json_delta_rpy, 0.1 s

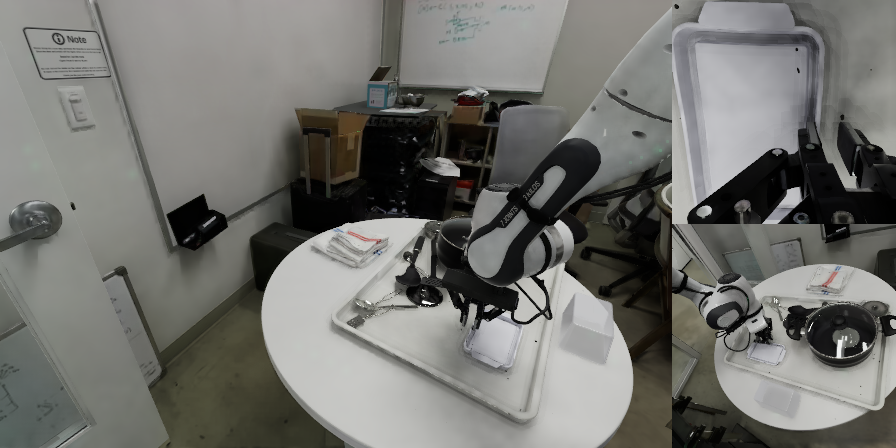R 586 -26 28, 0 0 -100, 99 14 0, 20. Camera 411 603 593, 62 -63 -46, -72 -70 -1

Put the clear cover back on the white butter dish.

{"arm": {"position": {"x": -0.3, "y": -0.2, "z": 9.0}}}
